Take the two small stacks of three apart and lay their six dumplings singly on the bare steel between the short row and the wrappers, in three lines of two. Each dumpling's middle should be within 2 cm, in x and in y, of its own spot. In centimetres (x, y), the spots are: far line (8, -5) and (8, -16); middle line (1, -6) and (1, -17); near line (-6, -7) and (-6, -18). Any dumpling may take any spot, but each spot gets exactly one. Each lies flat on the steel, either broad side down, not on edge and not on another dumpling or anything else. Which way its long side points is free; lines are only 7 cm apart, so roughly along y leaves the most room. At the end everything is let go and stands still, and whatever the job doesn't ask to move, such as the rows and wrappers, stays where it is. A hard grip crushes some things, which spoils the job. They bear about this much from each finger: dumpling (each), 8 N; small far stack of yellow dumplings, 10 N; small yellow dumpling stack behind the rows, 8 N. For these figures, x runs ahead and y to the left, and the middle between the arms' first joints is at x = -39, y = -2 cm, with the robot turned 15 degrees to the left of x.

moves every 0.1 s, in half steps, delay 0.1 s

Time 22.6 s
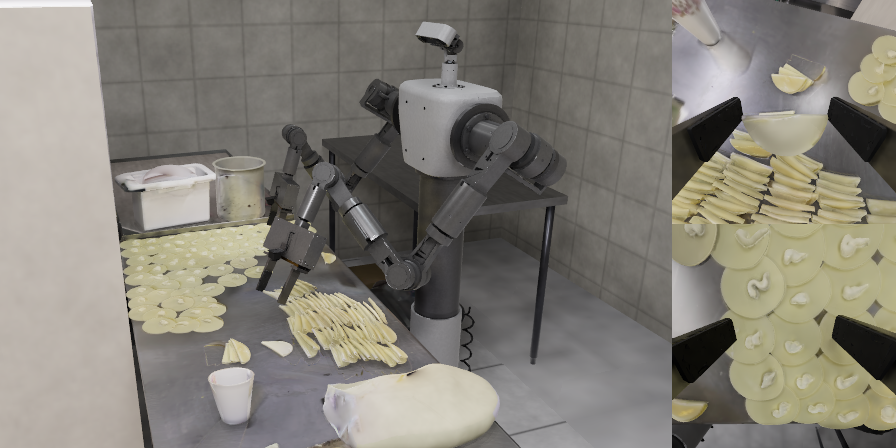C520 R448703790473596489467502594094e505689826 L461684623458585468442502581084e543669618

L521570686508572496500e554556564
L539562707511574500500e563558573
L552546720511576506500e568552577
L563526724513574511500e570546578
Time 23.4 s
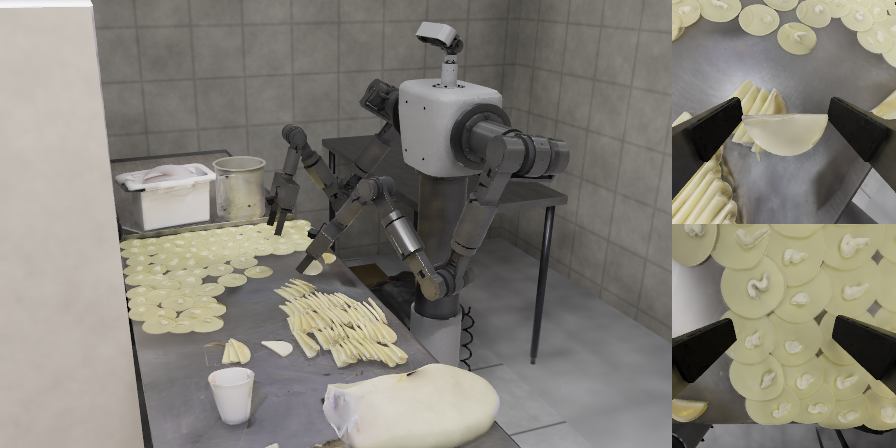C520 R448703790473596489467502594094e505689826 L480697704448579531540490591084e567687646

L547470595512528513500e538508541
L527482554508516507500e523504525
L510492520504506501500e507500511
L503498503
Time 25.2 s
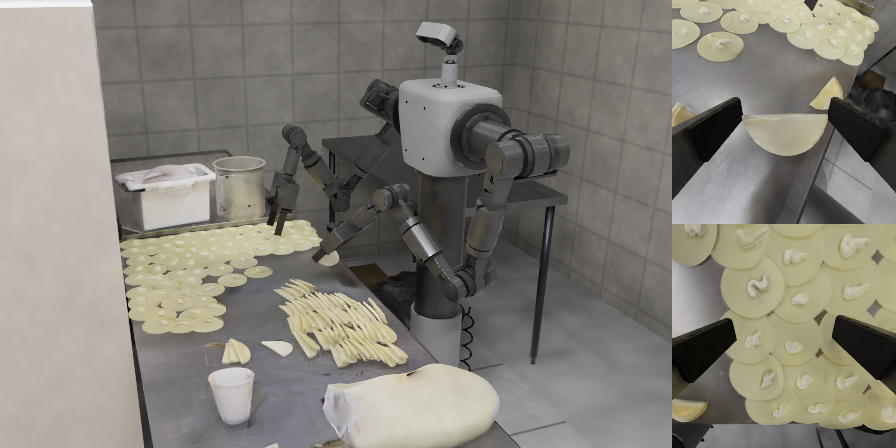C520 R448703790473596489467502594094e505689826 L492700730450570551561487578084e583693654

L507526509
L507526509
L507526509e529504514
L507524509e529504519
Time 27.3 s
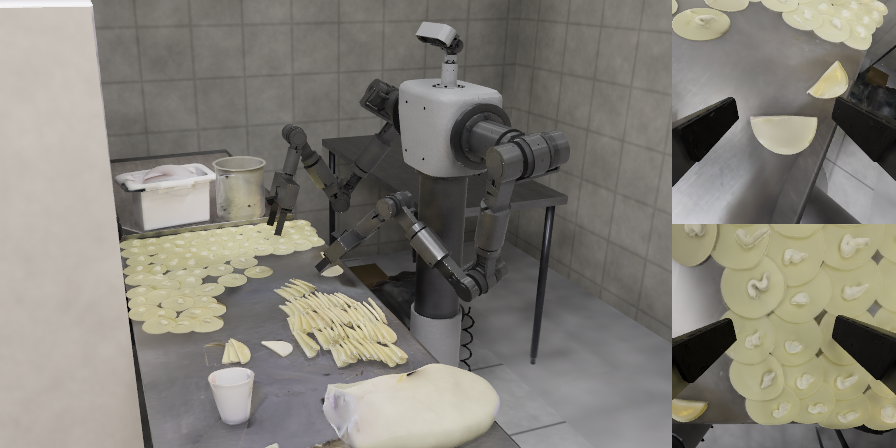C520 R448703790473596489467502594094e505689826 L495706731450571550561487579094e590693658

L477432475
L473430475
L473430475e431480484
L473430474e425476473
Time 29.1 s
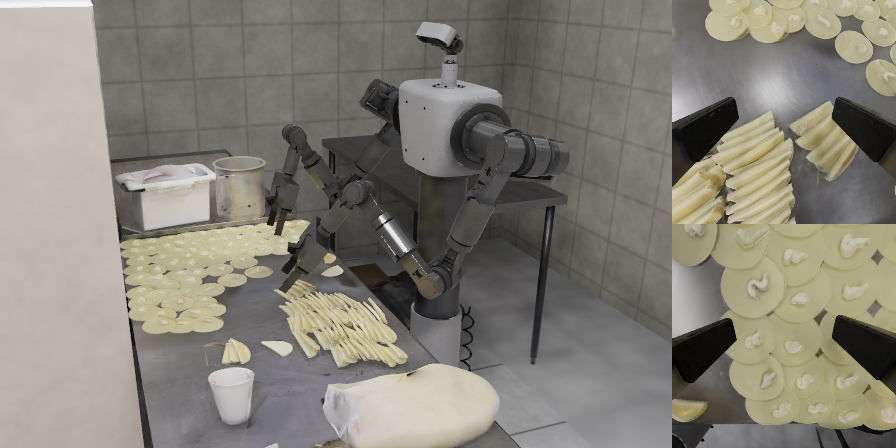C520 R448703790473596489467502594094e505689826 L464699667441581501490492599094e565686645

L481518260487420502500e483494452
L497506298488432504500e487494457
L508500346490448505500e490494467
L508496412492470504500e496498482
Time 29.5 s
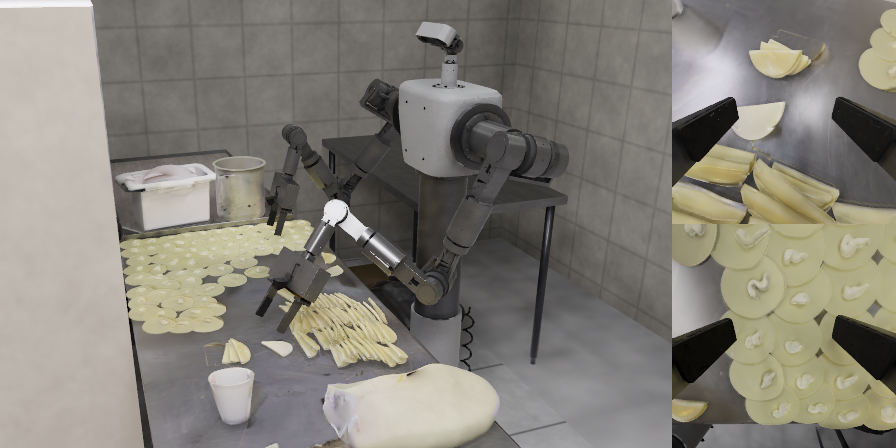C520 R448703790473596489467502594094e505689826 L460703620451579462438499578094e561685635

L503498467497490501500e498500493
L500500494
hold
hold
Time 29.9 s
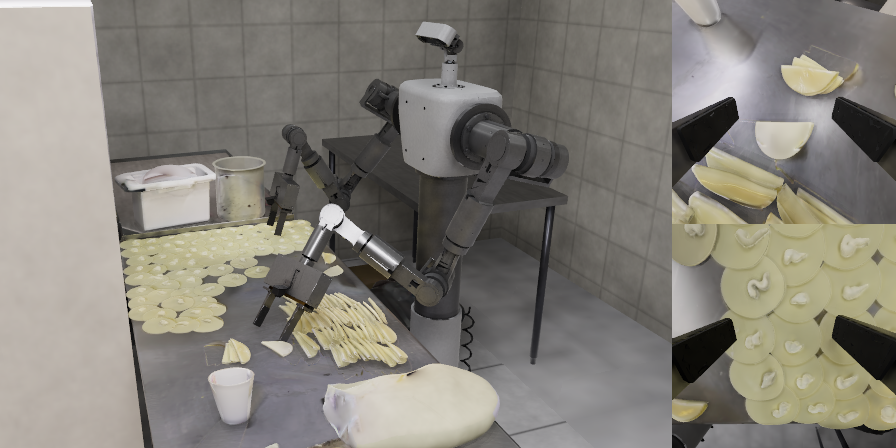C520 R448703790473596489467502594094e505689826 L461703612454577456431500572094e561685633

hold
L499510502
L500524500
L500528500e508506460
L500528500500502500500e507504450
L499528497
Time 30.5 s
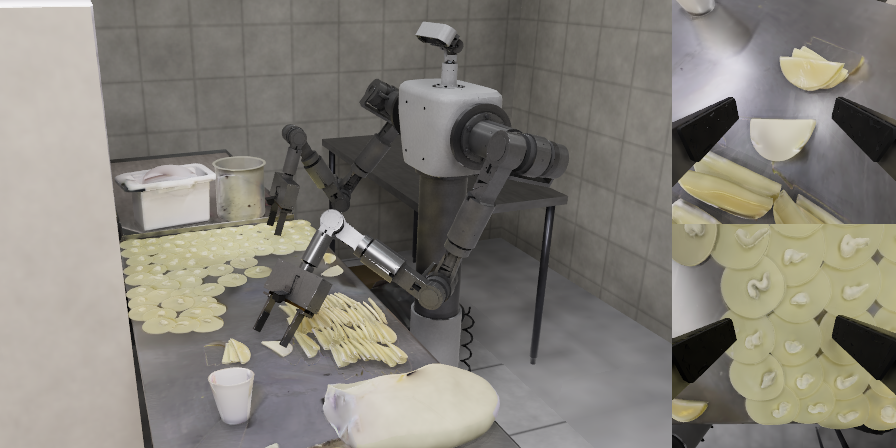C520 R448703790473596489467502594094e505689826 L461708612454577457431499572094e562685629

L501524498
L502520501
L500518500e502500469
L500514500e500498464
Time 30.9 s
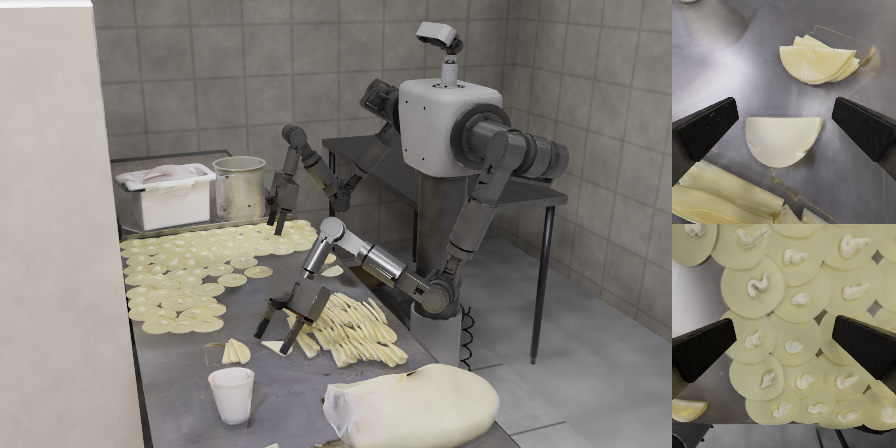C520 R448703790473596489467502594094e505689826 L461712612453577457432500573094e564686626

L501510498
L500504500500502500489
L500500500500500500489
L500500500500500500495
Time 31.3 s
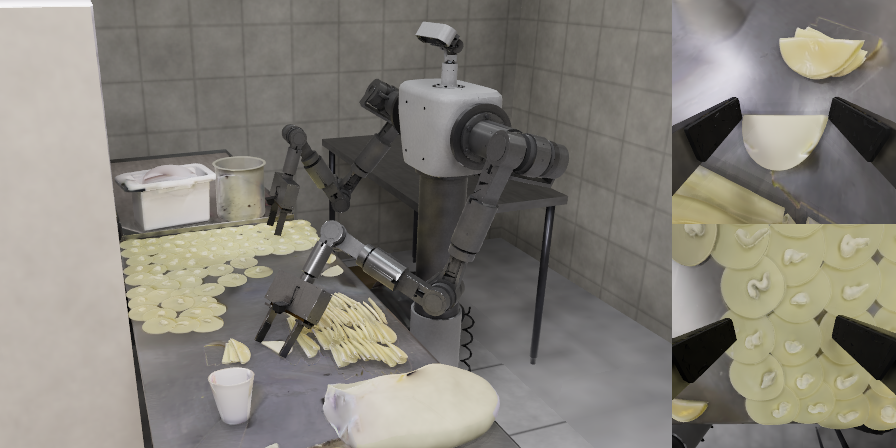C520 R448703790473596489467502594094e505689826 L461714612453577457432500573087e564686622

hold
hold
hold
L500494500
L500488500
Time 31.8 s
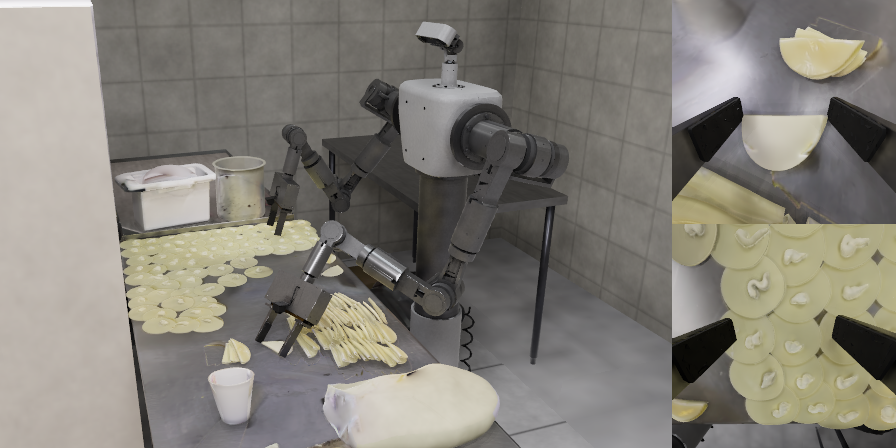C520 R448703790473596489467502594094e505689826 L461714611453577457432500573084e564686622

L500454500e476484483
L500420500e459472479
L499408497
L496406499
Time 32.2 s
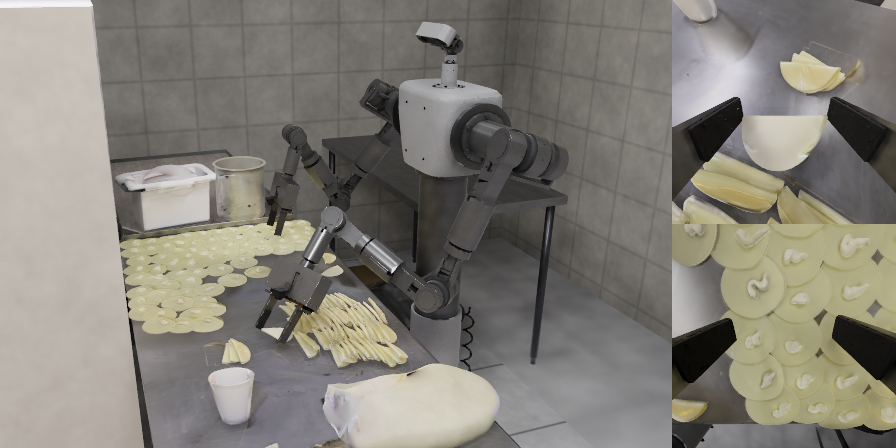C520 R448703790473596489467502594094e505689826 L461702611453577457432500573084e558682620

L498406499
L497408501
L497448501e469472485
L498486499e490488481
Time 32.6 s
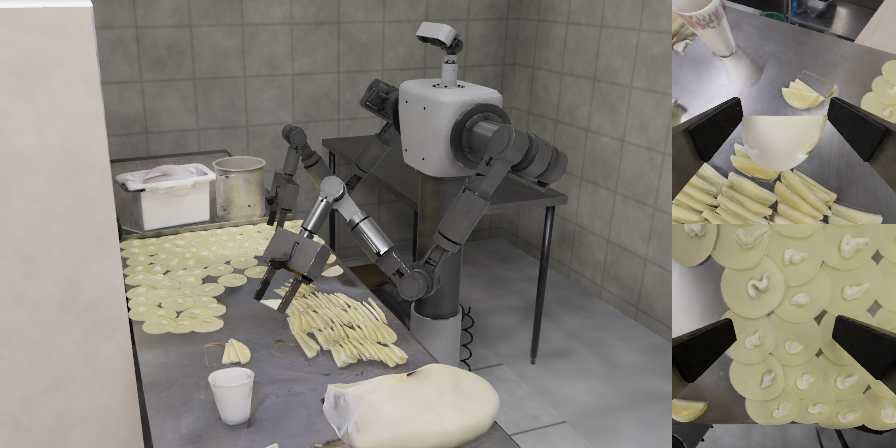C520 R448703790473596489467502594094e505689826 L461684612453577457432500574084e549675620

hold
hold
hold
L495504513500504500500e502504505
L483518547498518499500e507510515
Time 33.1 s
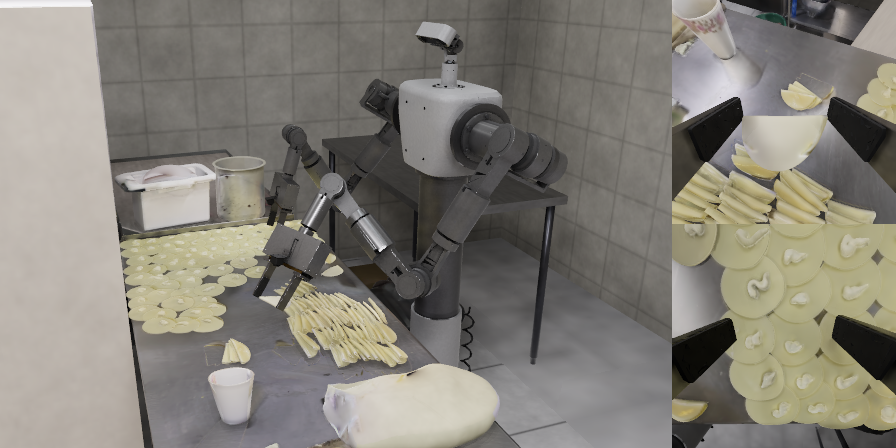C520 R448703790473596489467502594094e505689826 L460683612453577457432500574084e548674619

L469536595499538497500e514516526
L461552641501554496500e520522541
L463558684503564499500e524526551
L473558722504572501500e530526559
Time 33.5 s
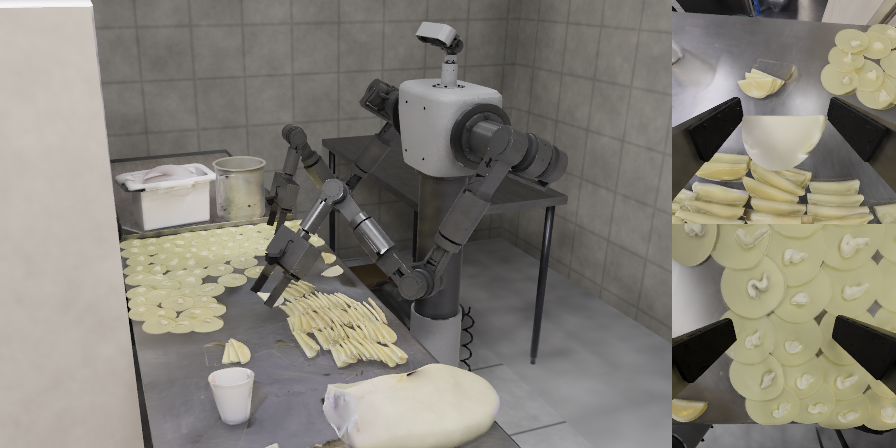C520 R448703790473596489467502594094e505689826 L453691636443577474459501591084e551677625

L490550751506578506500e534526565
L510538766509578512500e537526568
L531522772512576515500e539522569
L548502761515570518500e538516566
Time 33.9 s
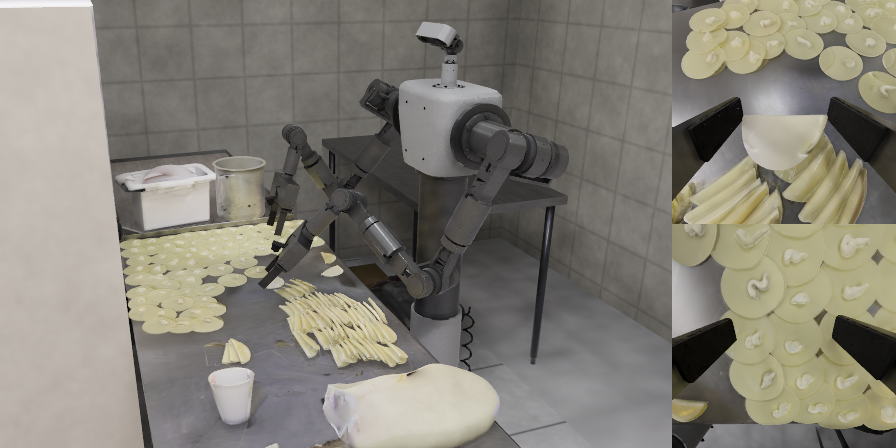C520 R448703790473596489467502594094e505689826 L451700683434575508510498599084e557682637

L560484740517562519500e535512563
L565472707516552521500e531508556
L560466666515542518500e528506546
L548468621512530515500e520502535
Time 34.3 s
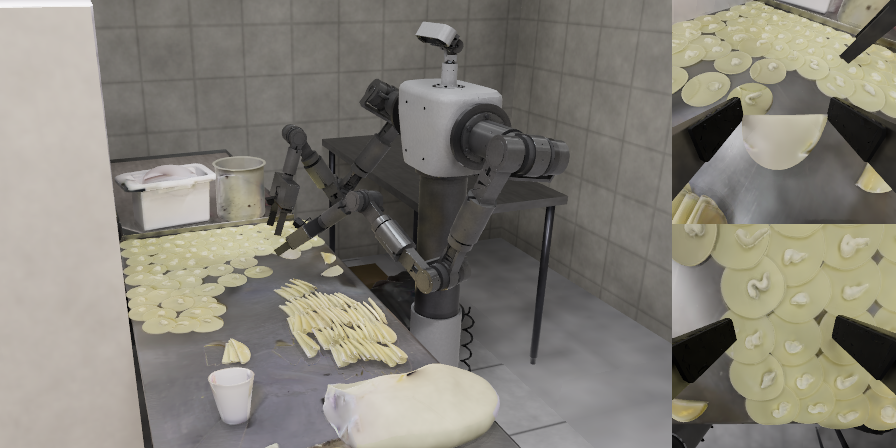C520 R448703790473596489467502594094e505689826 L465696739438560551559493580084e565685651

L529482568508516507500e512502519
L511494523503506503500e504500508
L502498505
hold
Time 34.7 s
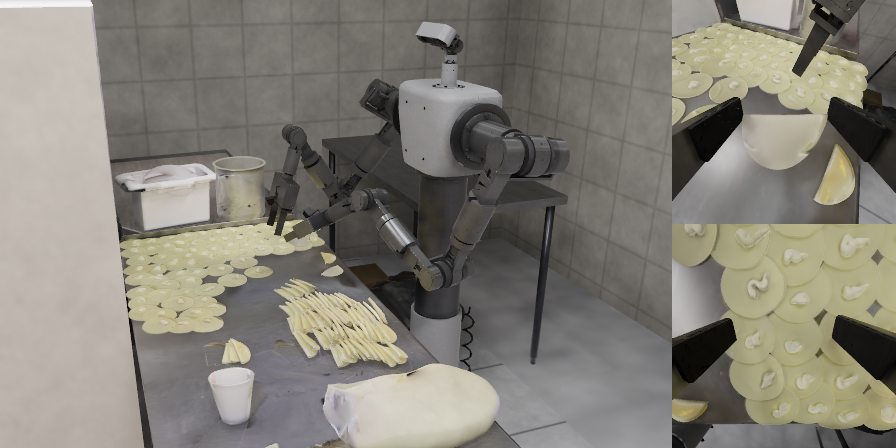C520 R448703790473596489467502594094e505689826 L470692752441554560568493573084e567685655

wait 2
L503512503
L506522508
L507526509
L507524509e525508519
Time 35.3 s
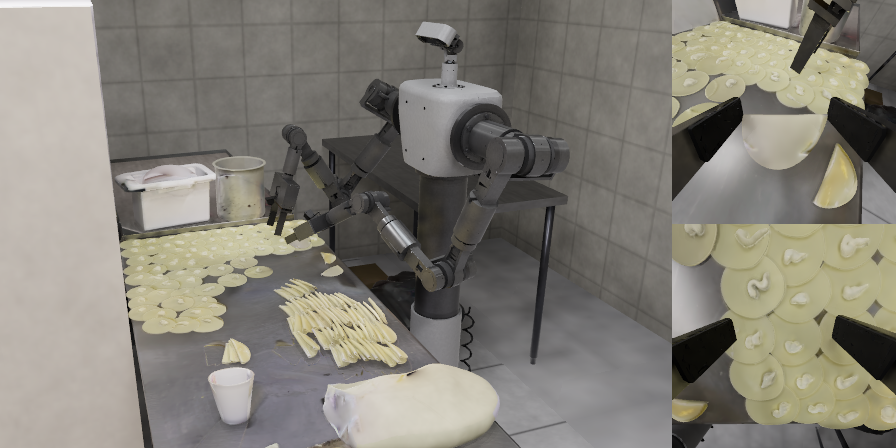C520 R448703790473596489467502594094e505689826 L471695753441554560568493573084e569686656

L507526509e528508523
L507526509
L504518506
L506516506
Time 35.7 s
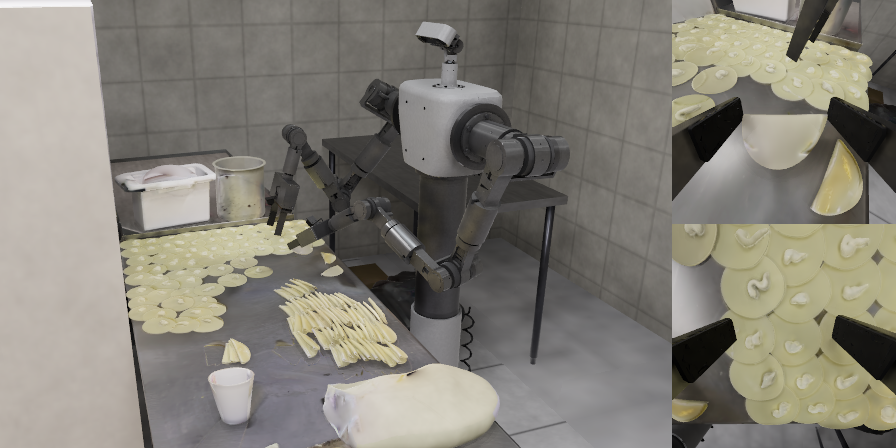C520 R448703790473596489467502594094e505689826 L472700754441554560568493573084e573688658

L507522509
L507526509e523504519
L507526509e523504519
L507526509
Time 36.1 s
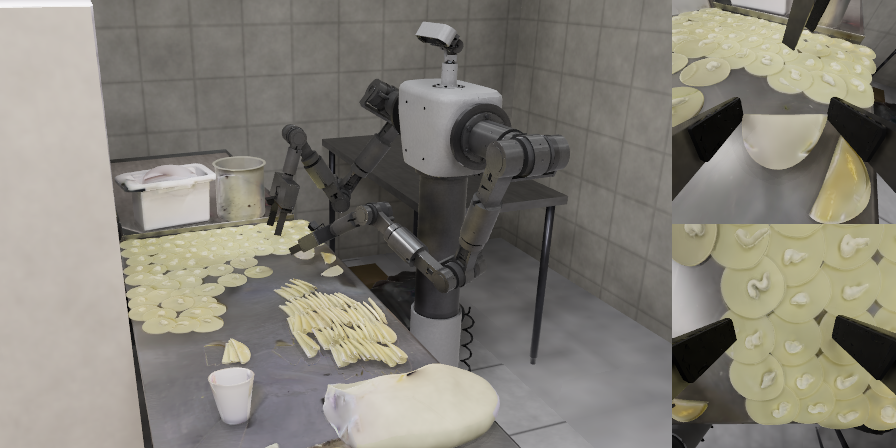C520 R448703790473596489467502594094e505689826 L474705756441554560568493573084e577689660

L507524509
L504516506
L501514503
L500516500
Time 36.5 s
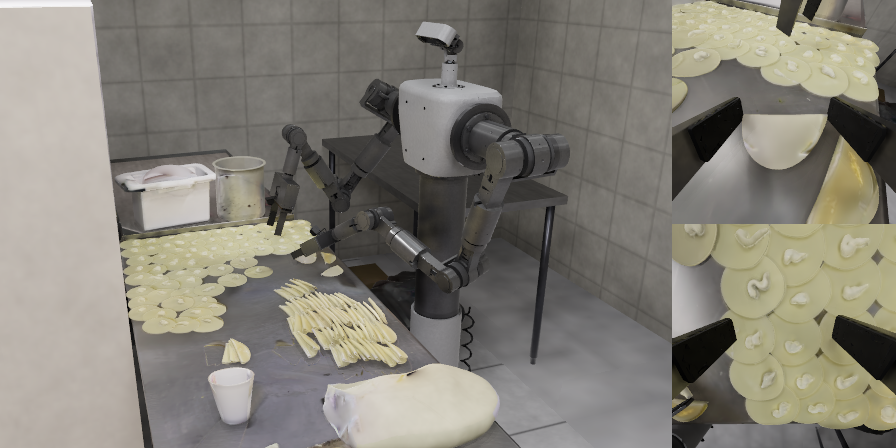C520 R448703790473596489467502594094e505689826 L475710758441554560568493573084e579689661

L502512501
L500510500
L500506500500500500511
L500502500500500500511
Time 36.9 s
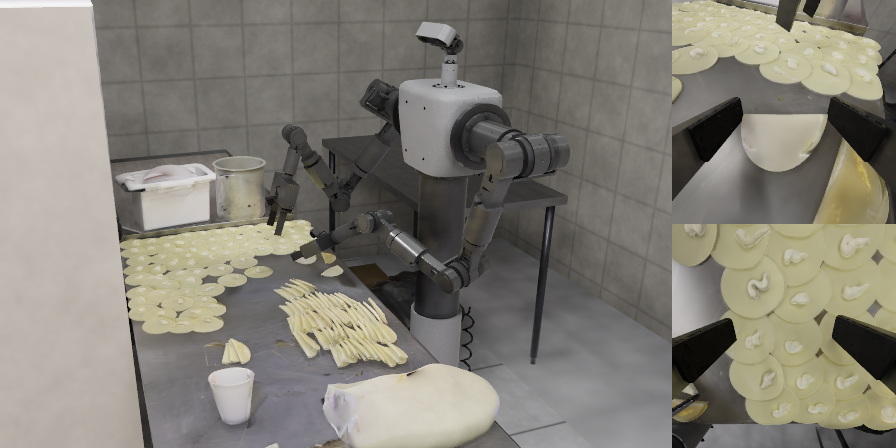C520 R448703790473596489467502594094e505689826 L475711758441553561568493573084e580689661

hold
hold
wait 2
L500488500
L500476500
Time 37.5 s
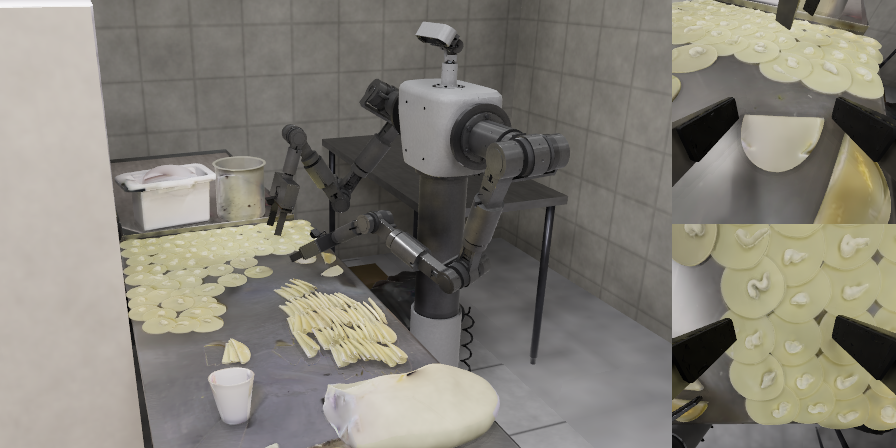C520 R448703790473596489467502594094e505689826 L475712758441554560568493573094e580689661

L501460492
L502450484
L502448482500514500500
L503450484500530500500
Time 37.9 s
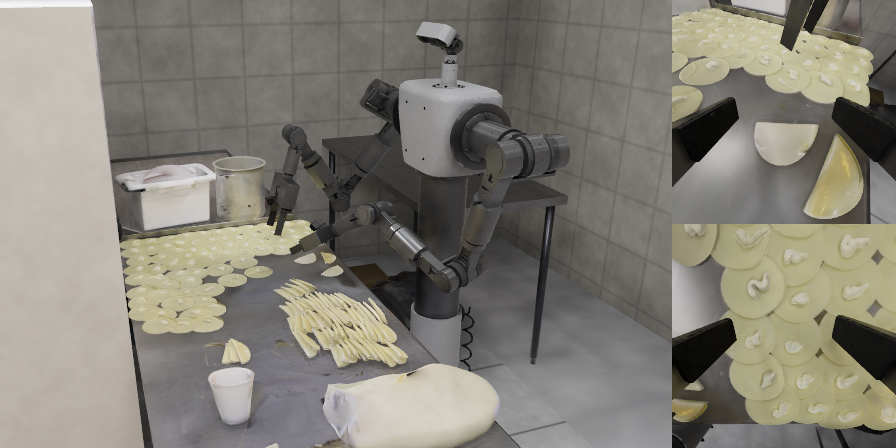C520 R448703790473596489467502594094e505689826 L475703756442554562569493572094e577688659

L500446481500534500500
L501446479500534500500e423470443
L498470487500518500500e462482476
L501492498
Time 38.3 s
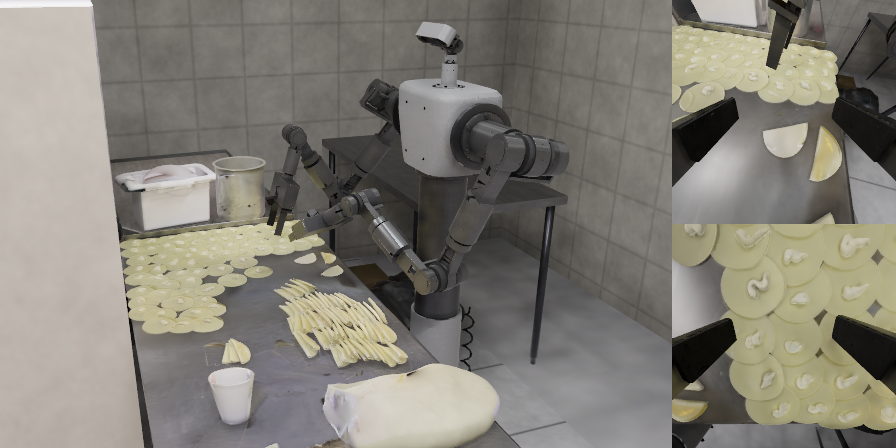C520 R448703790473596489467502594094e505689826 L476693753457554573584493554094e562685647

hold
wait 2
L488504487498496499500e494498498
L455512446493486495500e489494490
L415520392491474490500e483492481
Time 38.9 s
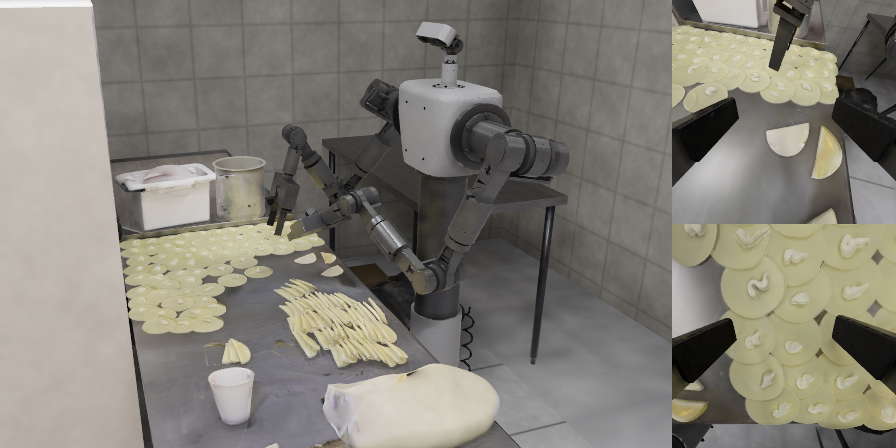C520 R448703790473596489467502594094e505689826 L474693750457555572583492556094e561684646

L385526339490460486500e478488471
L373528290490448481500e474486465
L375522252488442479500e469480461
L389516225491436478500e466476458
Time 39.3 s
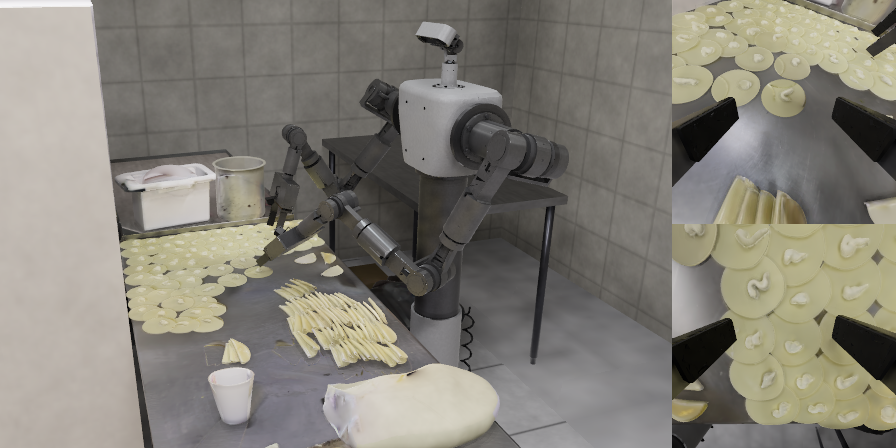C520 R448703790473596489467502594094e505689826 L449699711444566551559488580094e556681640

L415508211495430477500e469476457
L447502212498428476500e470474460
L477496229502430475500e469472461
L503494257507436479500e474474465
